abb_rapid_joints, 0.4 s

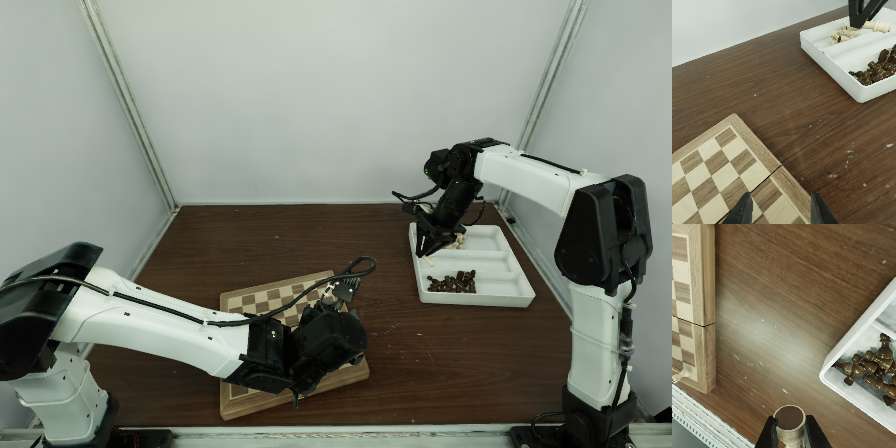R joints 22 116 107 -79 -22 -3, 344 -191 150, -10 35 -93, 42 -84 -36, 17. L joints -82 102 60 -1 -52 -26, 191 -7 144, 84 -34 -42, -43 -89 -15, 34. Camera -177 6 656, 78 0 -63, -1 -100 -1
T_ROB_R: MoveAbsJ [22.4,115.8,107.5,-79.1,-21.5,-3.4], vmax, fine, tool0;
T_ROB_R: g_MoveTo 16.8;
T_ROB_L: MoveAbsJ [-82.2,101.8,60.3,-0.8,-52.4,-26.4], vmax, fine, tool0;
T_ROB_L: g_MoveTo 34.4;

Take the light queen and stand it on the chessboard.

T_ROB_R: MoveAbsJ [29.5,113.9,102.6,-81.2,-26.2,26.0], vmax, fine, tool0;
T_ROB_R: g_MoveTo 1.6;
T_ROB_L: MoveAbsJ [-88.0,120.6,85.1,-19.8,-70.4,-44.8], vmax, fine, tool0;
T_ROB_L: g_MoveTo 33.9;
